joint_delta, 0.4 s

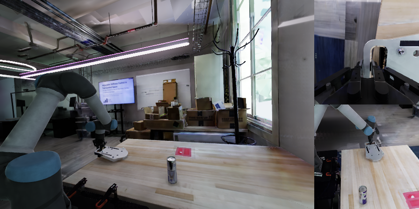R joints -166 -56 104 -139 -81 8, 546 318 59, -2 16 -99, 11 -98 -16, 18. Camera -211 -498 473, 95 31 -4, 30 -95 -6

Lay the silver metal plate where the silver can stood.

R475474547491498431482
